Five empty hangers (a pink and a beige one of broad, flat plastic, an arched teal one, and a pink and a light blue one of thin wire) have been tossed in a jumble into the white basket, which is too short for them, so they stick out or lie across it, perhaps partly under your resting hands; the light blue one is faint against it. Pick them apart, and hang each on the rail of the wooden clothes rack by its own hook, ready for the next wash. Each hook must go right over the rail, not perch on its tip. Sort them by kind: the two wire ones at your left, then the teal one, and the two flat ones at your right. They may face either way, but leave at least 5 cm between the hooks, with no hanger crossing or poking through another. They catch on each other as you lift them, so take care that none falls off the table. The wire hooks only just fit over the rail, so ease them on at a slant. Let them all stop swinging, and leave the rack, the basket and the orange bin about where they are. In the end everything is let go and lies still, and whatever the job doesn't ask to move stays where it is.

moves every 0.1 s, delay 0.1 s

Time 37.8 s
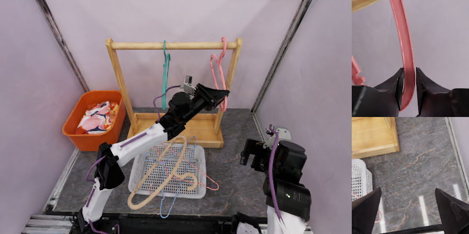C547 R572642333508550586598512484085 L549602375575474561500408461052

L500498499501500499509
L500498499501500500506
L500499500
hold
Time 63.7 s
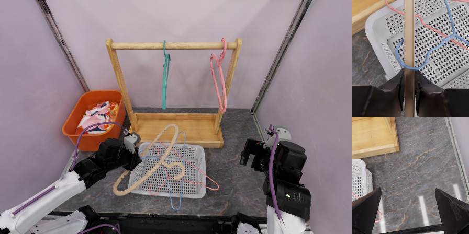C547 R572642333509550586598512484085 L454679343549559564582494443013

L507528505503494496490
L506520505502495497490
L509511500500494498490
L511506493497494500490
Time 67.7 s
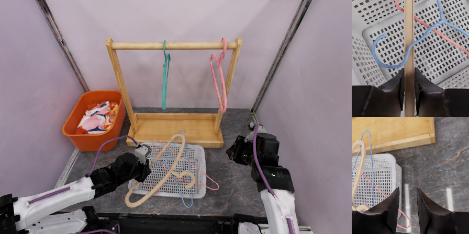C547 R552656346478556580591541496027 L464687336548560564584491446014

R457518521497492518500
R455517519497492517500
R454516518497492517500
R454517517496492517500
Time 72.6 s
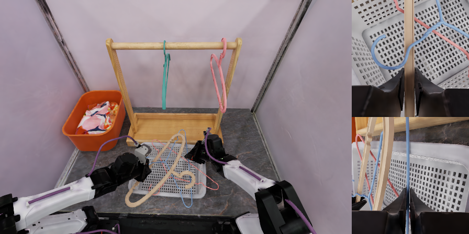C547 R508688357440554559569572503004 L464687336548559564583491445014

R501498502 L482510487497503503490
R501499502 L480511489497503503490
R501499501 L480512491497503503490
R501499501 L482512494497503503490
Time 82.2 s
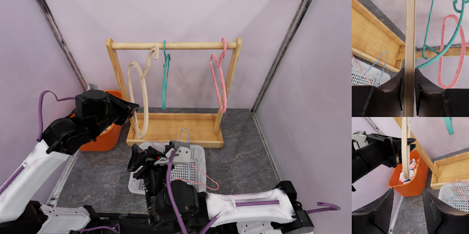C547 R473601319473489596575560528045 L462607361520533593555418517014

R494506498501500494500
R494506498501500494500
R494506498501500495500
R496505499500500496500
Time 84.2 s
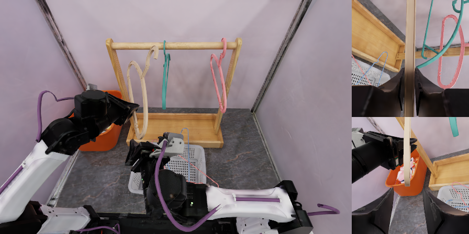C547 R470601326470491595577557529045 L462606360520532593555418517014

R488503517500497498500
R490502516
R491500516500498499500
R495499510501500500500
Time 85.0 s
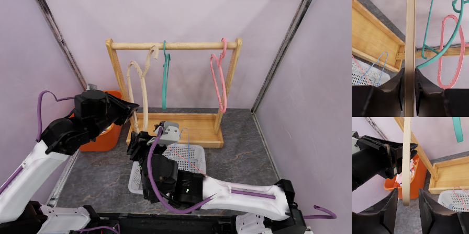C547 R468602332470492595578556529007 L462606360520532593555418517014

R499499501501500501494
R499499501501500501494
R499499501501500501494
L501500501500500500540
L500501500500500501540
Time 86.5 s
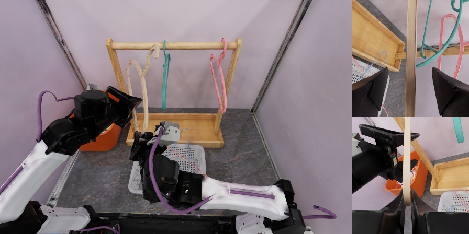C547 R468601332470491595577557530007 L462607360521534592556419518068

L477484483500503502500
L480483484
L483483485
L485485488501501501500
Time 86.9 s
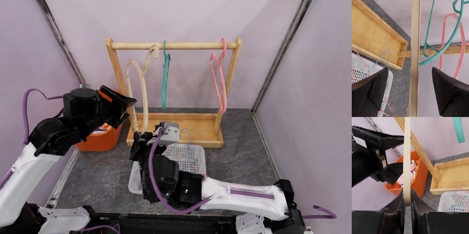C547 R467601332470491595577557530007 L457604357521534592556419517068

L487486490
L487488492501500501500
L490492493
L490492494501500500500
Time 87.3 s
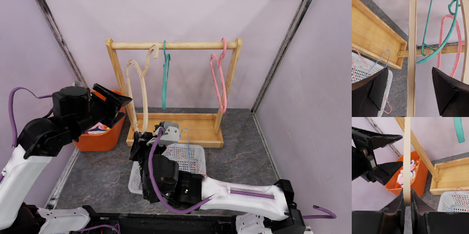C547 R467602332470491595577556530007 L454601356521534592556419517068

L490490493
L488487493502499499500
L488485492503499499500
L490486493
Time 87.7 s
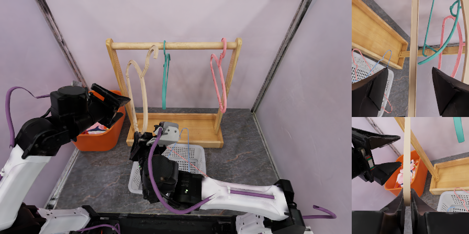C547 R467602332470491595577556530007 L453600355520534592555419518068

L492489493
L493491495
L493492495
L494492495
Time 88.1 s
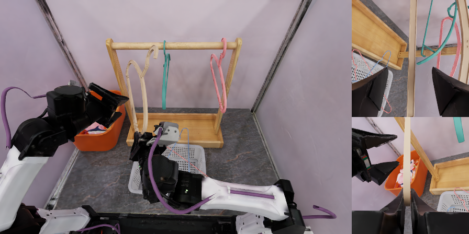C547 R467602332470491595577556530007 L453600355520534592555418518068

L494492495
L495492495
L496494496
L498497498
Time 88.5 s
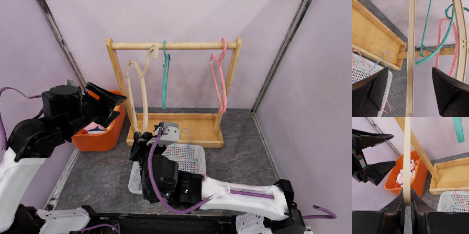C547 R467602332470491595577556530007 L451598354520532593555418516068

hold
L502502502
L502502502
L502502502
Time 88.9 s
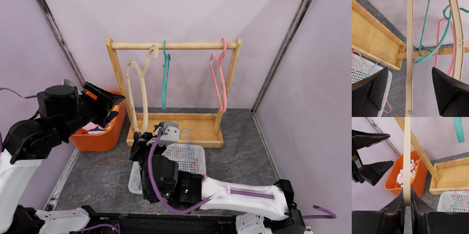C547 R467602332470491595577556530007 L451597353520532593555418516068

L502502502
L501502502
L501502502
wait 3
R509510493498499497494
R517520486496498493494
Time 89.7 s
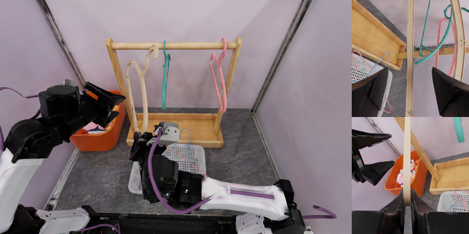C547 R467602332470491595578556530007 L451598354520532593555418516068

R519521485496498493494
R527520481495497493494
R533519479495497494494
R535523478495498493494
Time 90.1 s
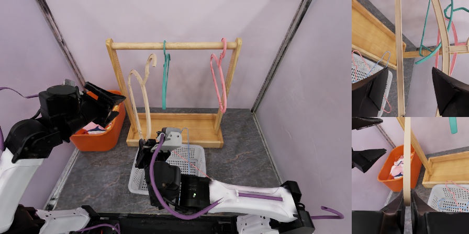C547 R472609327465498594581550531007 L451598354520532593555418516068

R538526477495497493494
R539527478495497492494
R540530479495497491494
R533523485496499493494
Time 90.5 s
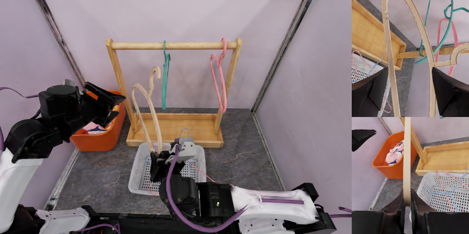C547 R482616319458506591582545535007 L451598354520532593555418516068

R534524486497499493494
R536526486497499493494
R541529483497498492494
R546526484497497492494
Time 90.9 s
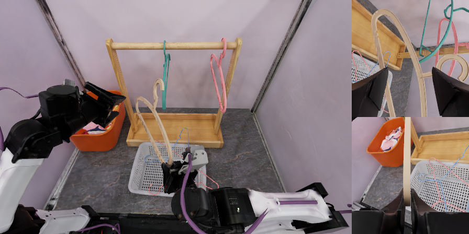C547 R490623312453513587583541539007 L451598354520532593555418516068

R548525488498497491494
R540522494499499492494
R539519500499500491494
R539516503498501490494
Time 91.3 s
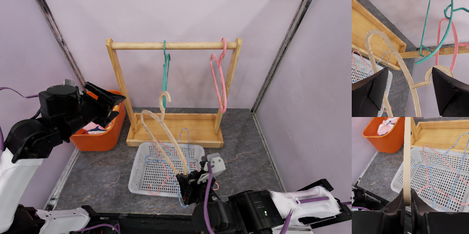C547 R501628308448519584582538542007 L451598354520532593555418516068

R538510512499503486494
R537501521501506483494
R526485532502511487494
R517474540504514490494
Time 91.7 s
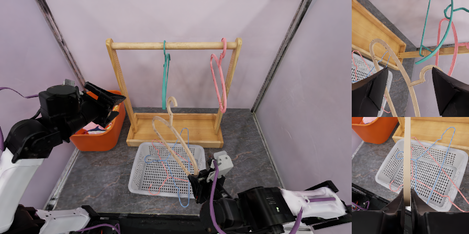C547 R511630312455528585588528537007 L451598354520532593555418516068

R510471542506514491494
R503472541506512491494
R500475532506509493494
R501472533507508495494
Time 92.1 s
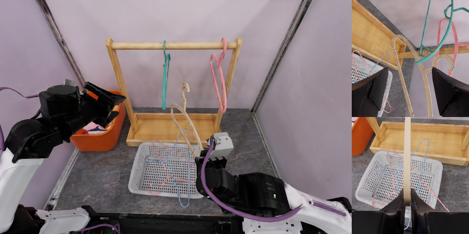C547 R515625326474531591596515523007 L451598354520532593555418516068

R502470536507508496494
R506468538508510498494
R505466541509510499494
R502468541509508499494
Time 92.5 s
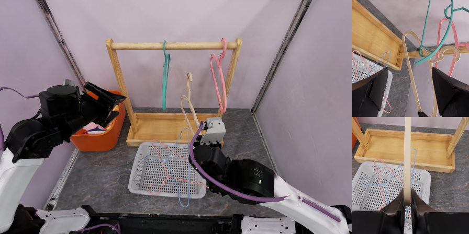C547 R517621336484530594599508514007 L451598354520532593555418516068

R502468545509508499494
R501471533508506500494
R499479533507503501494
R498488534506502502494
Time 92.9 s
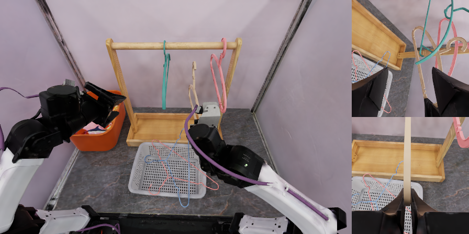C547 R518619347492528596600502508007 L451598354520532593555418516068

R499492536506502503494
R499492541506502504494
R497492543507500504494
R498488547506500503494
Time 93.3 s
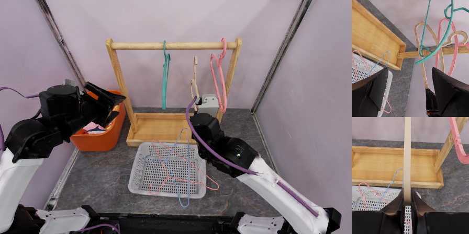C547 R520619359494527596600503505007 L451598354520532593555418516068

R499486549505500502494
R499482544503500500494
R501473538503500500494
R502462527505500502494
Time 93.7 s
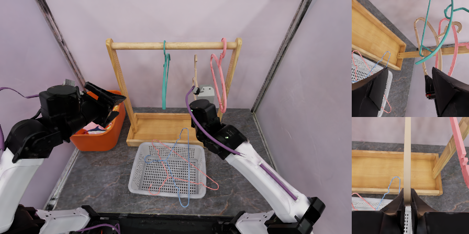C547 R521621373497531595600500503007 L451598354520532593555418516068

R504459517505501502494
R505461511504501501494
R505465509503501500494
R506469505502502500494
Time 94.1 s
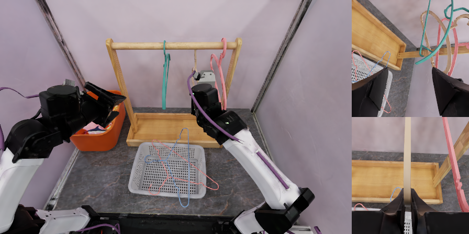C547 R521611379496528596600502504007 L451598354520532593555418516068

R506472502501504499494
R506470492502505500494
R507468484503506502494
R510470475504506503494
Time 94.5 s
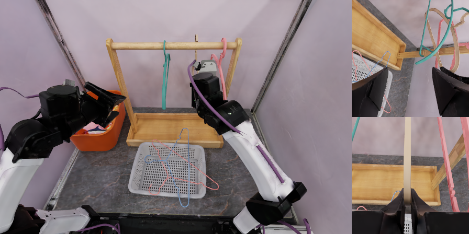C547 R521604379497529596600501503007 L451598354520532593555418516068

R509470470505505504494
R508479474505505505494
R509483477506505505494
R510481480507505507494
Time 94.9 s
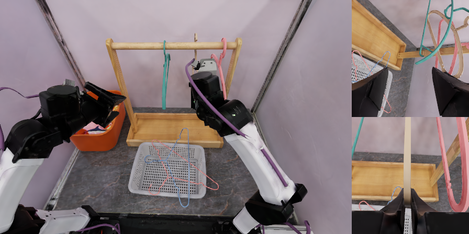C547 R520601373496529596600500504007 L451598354520532593555418516068

R510483483508505507494
R507485485507505507494
R506489486506505506494
R504490485506505506494
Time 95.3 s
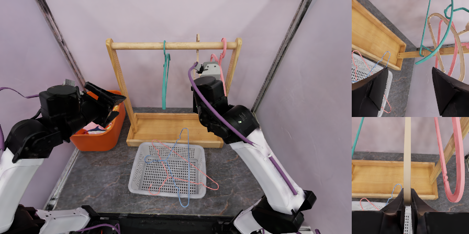C547 R521601368497528596600501503007 L451598354520532593555418516068

R505492484506505506494
R505493486506504505494
R505492490507504505494
R505490495508504505494
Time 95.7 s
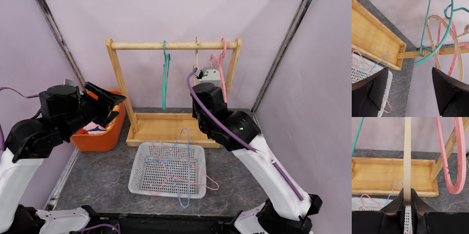C547 R521603364496528596600501504007 L451598354520532593555418516068

R505490499509504504494
R506489501509504504494
R506489502509504503494
R508489503509505503494
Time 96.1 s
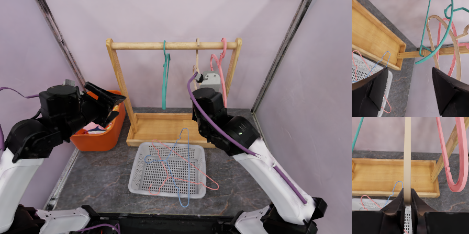C547 R520605364496525597600502503007 L451598354520532593555418516068

R509489504510505503494
R509489505511505504494
R508489505511504504494
R507489507512503504494
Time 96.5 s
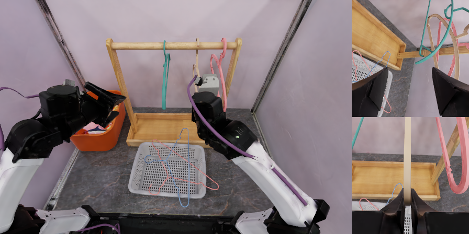C547 R520607366496521598600501503007 L451598354520532593555418516068

R506489507512503505494
R504490508514502505494
R502490508514500506494
R503490509516500506494
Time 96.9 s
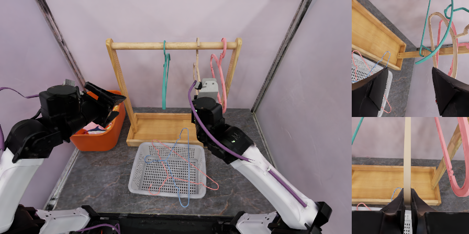C547 R520610368497515599600501503007 L451598354520532593555418516068

R503490510516500505494
R503491510517501505494
R503491510518501505494
R504494509516501505494
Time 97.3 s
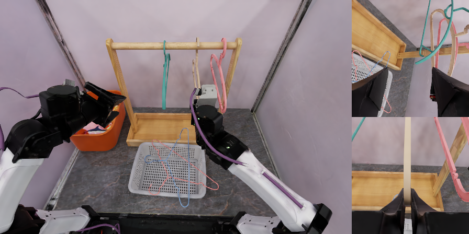C547 R520614372496506600600501504007 L451598354520532593555418516068

R505494507513501504494
R505494505511501504494
R505492502509502504494
R505493501508502503494
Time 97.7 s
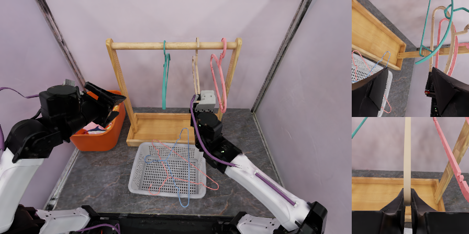C547 R520617374496499600600501504007 L451598354520532593555418516068

R505494500506502503494
R505495501505502502494
R505497501505502502494
R505499501504502502494
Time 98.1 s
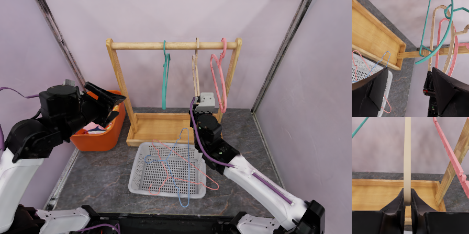C547 R520618375496497600600501504007 L451598354520532593555418516068

R505499501504502502494
R505498501503502501494
R505497500503502501494
R505497500502502501494
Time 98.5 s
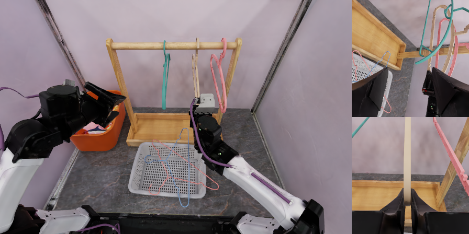C547 R520619375496496600600501504007 L451598354520532593555418516068

R505497500502502501494
R505497500502502501494
R505497500
R504496499
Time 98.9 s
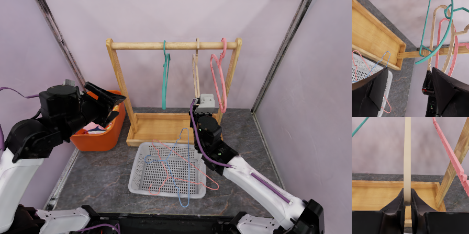C547 R520619375496496600600501504007 L451598354520532593555418516068

R503496499
R503496499
R503496499
R502496499
R502496498
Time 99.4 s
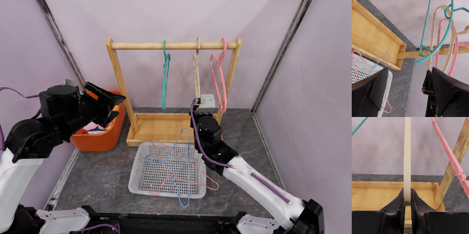C547 R521619376497495600600501503007 L451598354520532593555418516068

R501496499
R500497499
R499498500
hold
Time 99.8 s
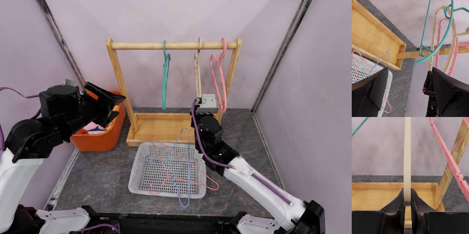C547 R521618375498494600600502502007 L451598354520532593555418516068

hold
hold
R499500500500499500540 L495510497498502506500
R499500500500499500540 L489521494497505512500
R501505489498501499540 L479530490496506518500
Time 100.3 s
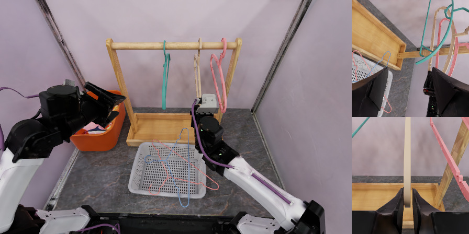C547 R521617375498494600600502502044 L450599354520533592557420517068

R504512479496504496519 L472535486496507522500
R504513480496504496515 L480524487497507517500
R502516477495502497508 L479525486497508518500
R501518479495502498500 L478528487497508519500
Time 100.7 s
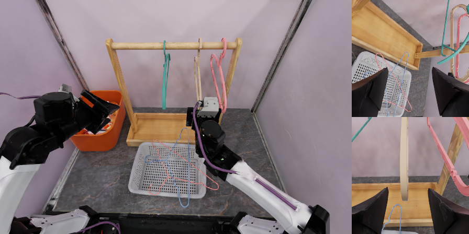C547 R523616369500492600600504500063 L440608351517538591570431516068

R499521479494501498500 L476533488496507520500
R495526476492497500500 L474533486496507521500
R494532476490495501500 L474531485496508521500
R493536477489494501500 L475530487496507520500
